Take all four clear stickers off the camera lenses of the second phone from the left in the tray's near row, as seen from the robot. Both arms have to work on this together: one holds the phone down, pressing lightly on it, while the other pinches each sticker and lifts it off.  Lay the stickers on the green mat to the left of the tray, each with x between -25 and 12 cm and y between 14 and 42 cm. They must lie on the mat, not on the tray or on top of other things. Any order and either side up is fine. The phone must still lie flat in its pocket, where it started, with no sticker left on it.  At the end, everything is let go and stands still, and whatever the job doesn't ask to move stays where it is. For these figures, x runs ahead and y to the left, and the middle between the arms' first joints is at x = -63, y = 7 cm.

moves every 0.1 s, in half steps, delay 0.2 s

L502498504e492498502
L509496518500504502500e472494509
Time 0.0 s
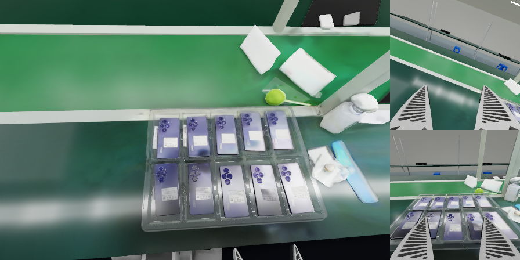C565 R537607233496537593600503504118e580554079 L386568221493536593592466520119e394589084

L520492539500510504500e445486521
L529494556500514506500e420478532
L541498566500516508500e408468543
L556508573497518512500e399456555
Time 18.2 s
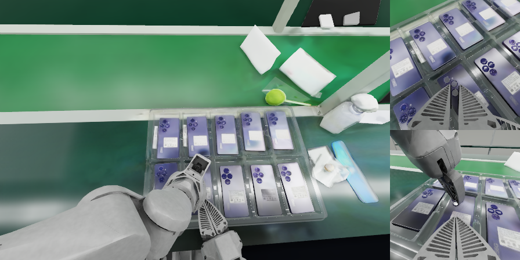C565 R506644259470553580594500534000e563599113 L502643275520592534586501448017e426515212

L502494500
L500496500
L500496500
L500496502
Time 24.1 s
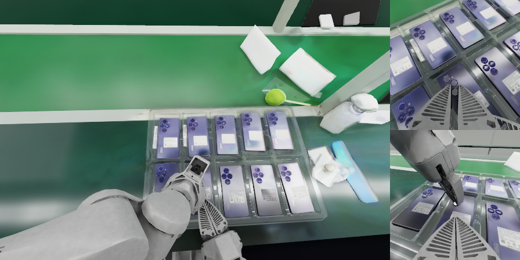C565 R506644259470553580594500534000e563599113 L502644275520592535586501449013e425515213

L500498500500500500506
L500494500
L500484500
L500474500
L474448503
L448428505
L425412512
L417408514
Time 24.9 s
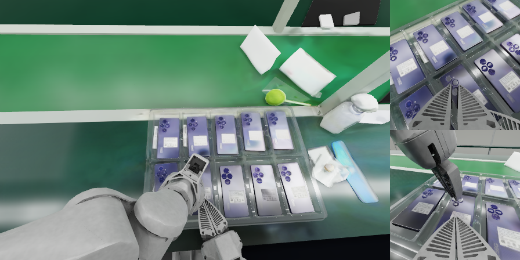C565 R506644259470553580594500534000e563599113 L499638275520592535586501449012e421511212

L447440509
L482474505
L500494496
L500496494
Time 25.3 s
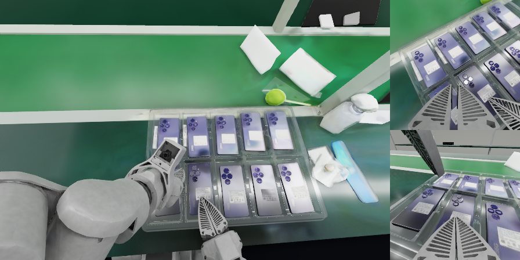C565 R506644259470553580594500534000e563599113 L487625277520591536586501449012e411502209

L500496494
L502498496
hold
hold
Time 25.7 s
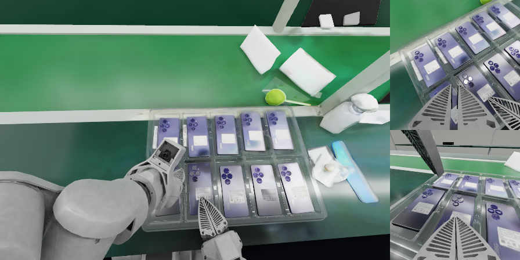C565 R506644259470553580594500534000e563599113 L487624277520591535586501449012e410502209

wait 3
L482508509e490502499
L430530532502498498500e462512498
L363560555506498500500e430522494
L321580549e408532489
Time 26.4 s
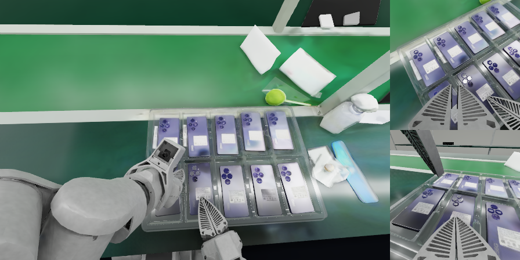C565 R506644259470553580594500534000e563599113 L487624276521592534586500449012e410502209

L314588524e403536481
L336580497498500500500e415534478
L392554488e443524483
L452524495e474512493
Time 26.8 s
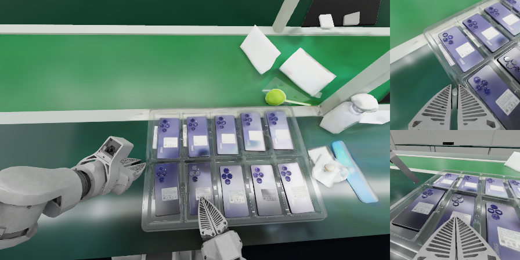C565 R506644259470553580594500534000e563599113 L453641284520591536586501448012e394507207

L488506501
L496502504
L496502504
L496502504
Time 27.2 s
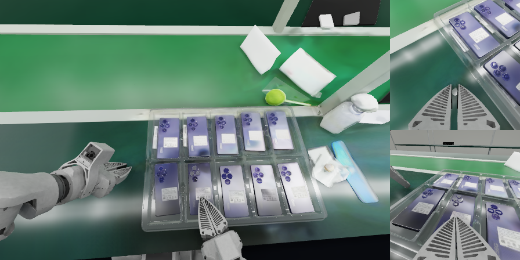C565 R506644259470553580594500534000e563599113 L443646282521591535586500449012e387509205

L496502504
L498502502
hold
hold
hold
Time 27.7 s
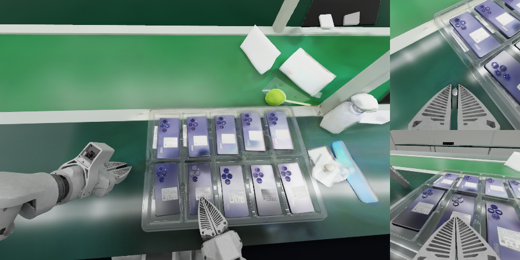C565 R506644259470553580594500534000e563599113 L443646283521591535586501448012e387510205

L498500500498500500514
L498500500498500500506
hold
hold
hold
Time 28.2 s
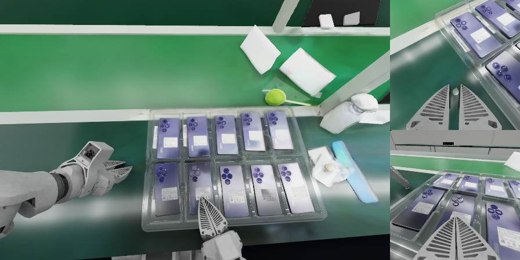C565 R506644259470553580594500534000e563599113 L443646283520591535586501449020e387510205

hold
hold
L502486500
L502472500
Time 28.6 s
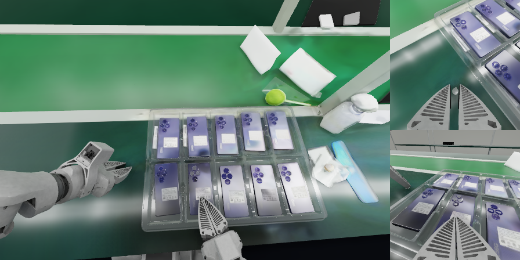C565 R506644259470553580594500534000e563599113 L443646283520591535586501448018e388509205

L528444499
L552424501
L574412500
L580410498
